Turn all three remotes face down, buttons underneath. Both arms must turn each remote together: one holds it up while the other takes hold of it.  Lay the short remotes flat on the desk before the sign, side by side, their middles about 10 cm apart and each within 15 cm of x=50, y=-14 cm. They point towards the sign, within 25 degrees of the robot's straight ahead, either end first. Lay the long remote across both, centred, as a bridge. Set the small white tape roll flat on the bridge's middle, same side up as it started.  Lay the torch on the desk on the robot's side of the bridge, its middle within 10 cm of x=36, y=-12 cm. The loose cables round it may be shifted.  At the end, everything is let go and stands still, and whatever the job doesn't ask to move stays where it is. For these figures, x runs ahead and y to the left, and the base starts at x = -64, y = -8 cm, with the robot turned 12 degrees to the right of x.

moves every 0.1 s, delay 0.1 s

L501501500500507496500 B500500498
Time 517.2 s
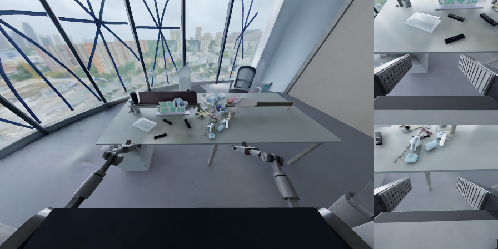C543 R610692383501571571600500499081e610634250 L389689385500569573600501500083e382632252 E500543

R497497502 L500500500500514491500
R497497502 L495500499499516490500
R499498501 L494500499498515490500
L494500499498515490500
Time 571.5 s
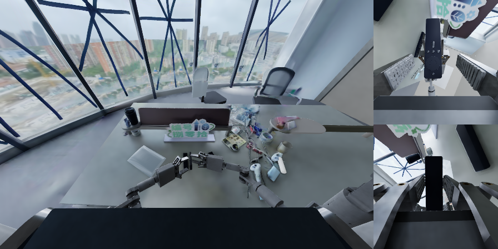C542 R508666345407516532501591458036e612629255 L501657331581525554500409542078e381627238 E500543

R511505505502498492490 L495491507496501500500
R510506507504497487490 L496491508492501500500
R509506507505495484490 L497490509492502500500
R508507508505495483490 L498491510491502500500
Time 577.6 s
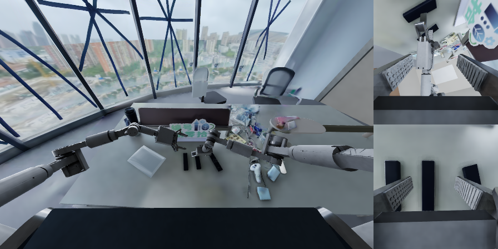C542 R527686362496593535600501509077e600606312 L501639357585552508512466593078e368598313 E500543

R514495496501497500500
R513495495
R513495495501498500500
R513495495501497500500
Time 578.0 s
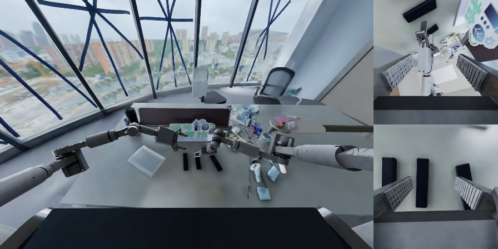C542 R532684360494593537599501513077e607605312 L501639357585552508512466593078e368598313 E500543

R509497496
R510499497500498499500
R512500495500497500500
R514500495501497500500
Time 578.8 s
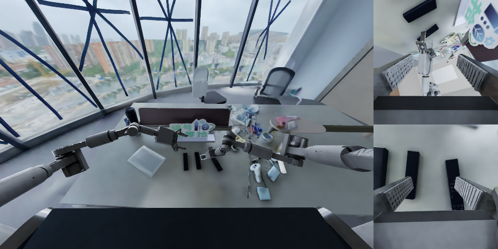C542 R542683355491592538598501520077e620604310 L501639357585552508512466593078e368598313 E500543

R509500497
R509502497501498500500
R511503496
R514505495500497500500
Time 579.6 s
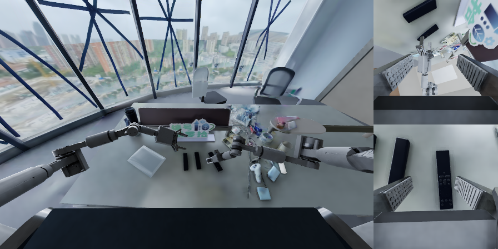C542 R551686352488592538596501527077e631602306 L501639357585552508512466593078e368598313 E500543

R510505497e509493502
R508506497501498499500
R508506497
R508506497500499500500
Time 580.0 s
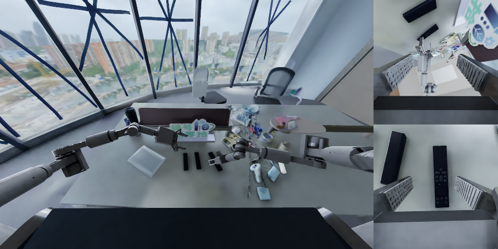C542 R555688350488591539596501529077e635600305 L501639357585552508512466593078e368598313 E500543

R507505498500498500500
R505503499
R504504499
R503505499
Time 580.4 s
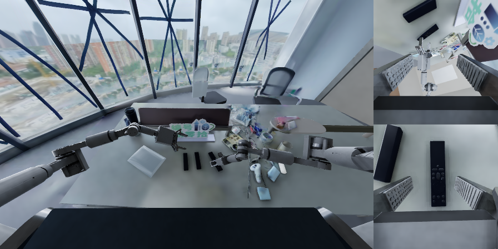C542 R556690349486591539595501531077e638599304 L501639357585552508512466593078e368598313 E500543

R503505499e501497502
R503505499e501496503
R503504499
R502503500
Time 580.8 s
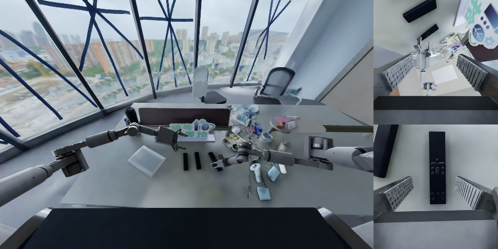C542 R558693348487591538595501531077e638599304 L501639357585552508512466593078e368598313 E500543

R502504500
R502504499
R502502500
R501503500
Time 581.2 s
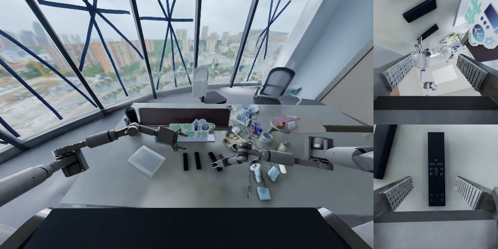C542 R558694348486591539595501531077e638599304 L501639357585552508512466593078e368598313 E500543

R501504500
R501504500
R501504500
R501504500
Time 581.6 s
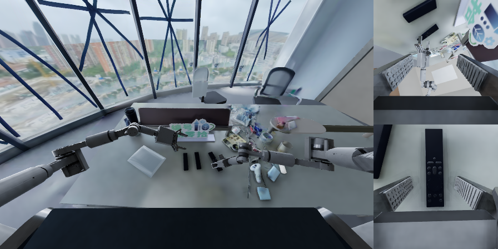C542 R559695349487591539595501531077e639600303 L501639357585552508512466593078e368598313 E500543

R500505499e499498503
R500503499e499497504
hold
hold
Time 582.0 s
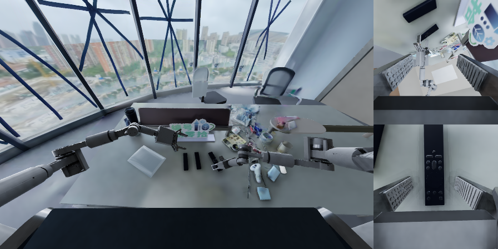C542 R560697347487592538595500531077e639599303 L501639357585552508512466593078e368598313 E500543

hold
hold
R500501500500500500460
R501503500500500500460
R501502500500500500460 L505503501
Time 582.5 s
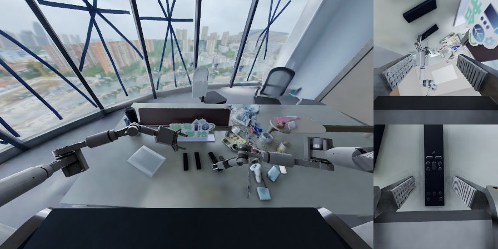C542 R560698348487591538595500531051e639599303 L501639357585552508512466593078e368599313 E500543

R500501500500500500460 L510507501
R500500500500500500463 L512508501501500500500
R500500500500500500463 L510506500
R499495500500500500463 L509507500501500499500
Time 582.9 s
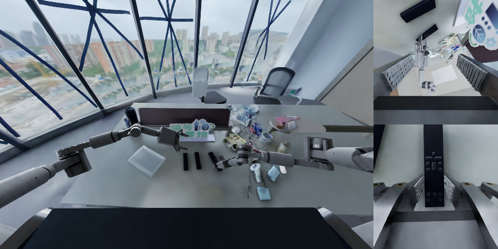C542 R560698348487591539595500531037e639599304 L504641358585552509511466593078e371600313 E500543

R499489500 L510508501
R499486501 L512508501501499499500
R499485502 L512508500
R499489501 L509506499501500500500
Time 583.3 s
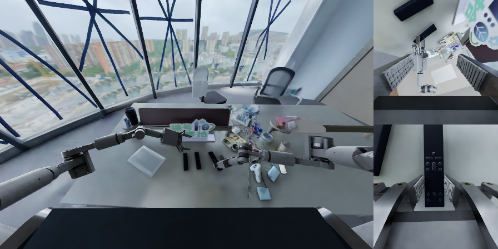C542 R559693347487592538595501531037e639598305 L509644359586550510510464593078e375602312 E500543

R498489502498502502490 L508506500501500500500
R497488502496504505490 L510507501501499499500
R497487503494507508490 L511508501
R498488502492510511490e514483505 L510507500501500499500
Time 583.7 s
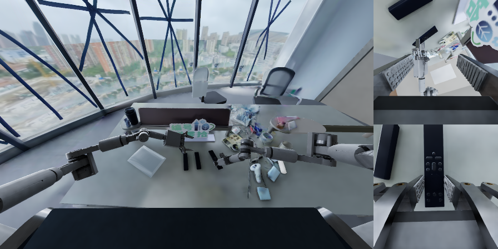C542 R558689347483593533596509525037e642594306 L513647360586549512509462592078e379604312 E500543

R498487503491511512490e515482504 L510507500
R499488504490511511490 L510507500501500499500
R499488504490512512490 L511507501
R499488504491512512490 L511507501501499500500
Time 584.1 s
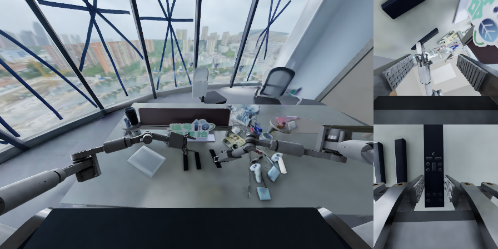C542 R555683349470592524595530506037e647589307 L517650360587548513508461592078e383606311 E500543

R499489504491511512490 L511507500
R498489503490511512490 L511507500501500499500
R498489504490512512490 L510507501
R497489503490511512490 L510507501501499499500
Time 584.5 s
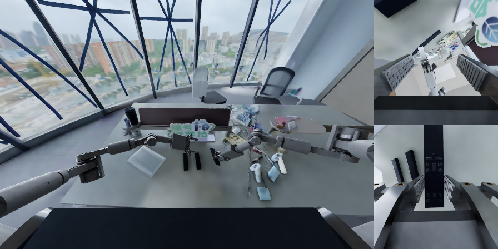C542 R553678350456588517587547484037e653585304 L521654360587547514507459591078e387607310 E500543

R498489503490511511490 L511507501e511506495
R498489504490512511490 L511507500501500499500
R497489504490512512490 L511506500
R496490503490511512490 L510506501501500500500
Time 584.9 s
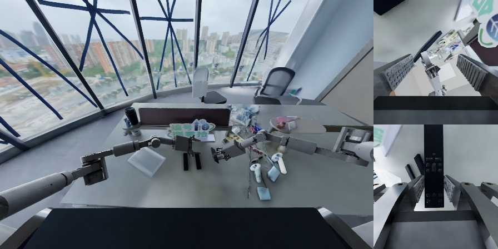C542 R552673351443581513573557463037e656585301 L526657361587546515506458590078e392609309 E500543

R496491503490511512490 L511507501502500499500
R496490503490512512490 L511507501
R496490503490512512490 L511507501501499500500
R496490503490511512490 L511506501
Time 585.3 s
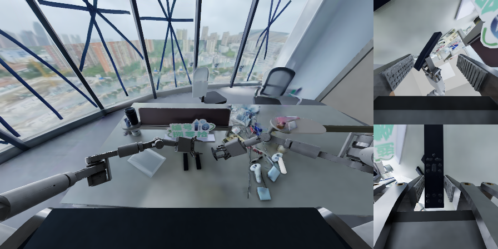C542 R550668352431572512554562443037e658588295 L530659362588545517505455589078e396610309 E500543

R496490503491511512490 L511506500501500499500
R496490503491511512490 L510506501
R498495501494506507490 L505504501
R498496502495506506490 L505502500
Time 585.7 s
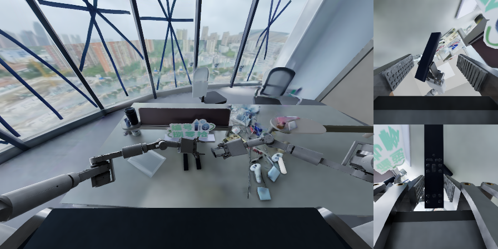C542 R549665353423562514536561429037e658593289 L534662362588544518505455589078e400610309 E500543

R496493503494508508490 L507503501501499499500e505495505
R497495501495505506490 L506502501e503495506
R498496501495505505490 L504504499
R497494503495506507490 L505504501
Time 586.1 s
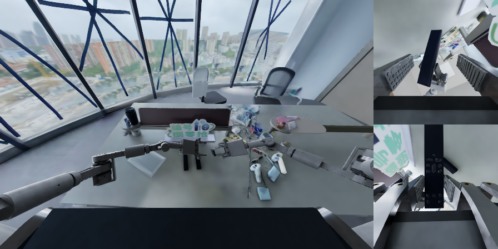C542 R547662355419556517524558422037e658596286 L536663362588543518504454589078e403609310 E500543

R497494502495506507490 L506503501
R498496501496505505490 L505501500
R498497501496504505490 L504502500
R498496502496505505490 L504502501
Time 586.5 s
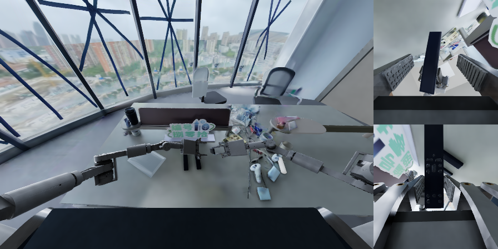C542 R546660355415549520512554417037e657599282 L538665362588543518504454589078e405608310 E500543

R498495502496505505490 L504502501e504494506
R498497500496504504490 L504501501e503494506
R498497501497503504490 L503502500
R498497501497503503490 L504502501
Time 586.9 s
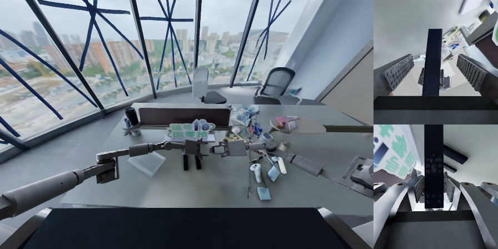C542 R545658356413545522504550414037e656601280 L539665362588543518504454589078e407607311 E500543

R498496502497503503490 L504502500
R499496502497503503490 L504501500
R498497501498503503490 L503501500
R498498501 L503501501e503495505
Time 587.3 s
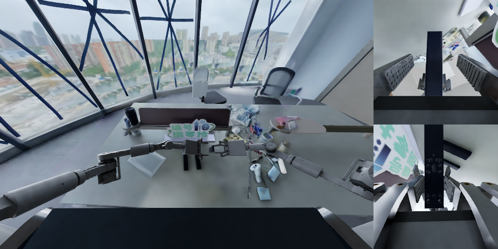C542 R544657356413542524498547412037e656602279 L541666363588543519504454589078e409607311 E500543

R498497501 L504501501e504495505
R498496502499501501490 L504502501
R498496502 L504502501
R499497501 L503501500
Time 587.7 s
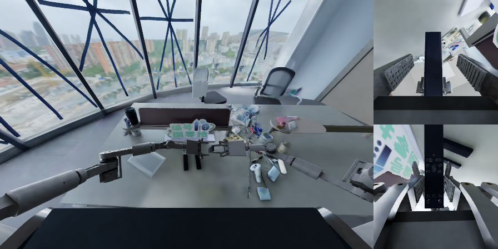C542 R544656356412541525496546411037e655602278 L542667363588543519504454588078e410607311 E500543

L502499499
hold
hold
hold
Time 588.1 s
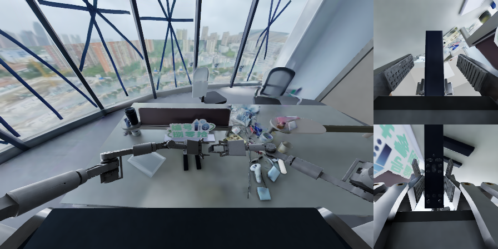C542 R543656356412541525496546411037e655602278 L543667363588543519504454589078e411607311 E500543

hold
L501501499500500500460
L503501498500500500460
L503500498500500500460
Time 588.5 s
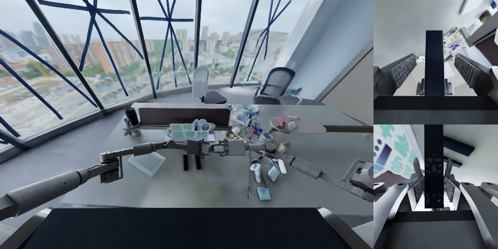C542 R543656356412541525496546411037e655602278 L543667363588543519504454589051e411607311 E500543

L501500499500500500460
L500500500500500500464
L500500500500500500464
L500499500500500500464
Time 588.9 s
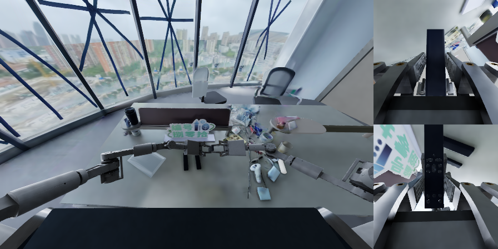C542 R543656357412541525496546411037e655602278 L544667363588543519504454589037e412607311 E500543

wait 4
R501499500500501501540
R502499499500501501540
R508498500500500500540 L496499499
R513498501500499500524 L491497498
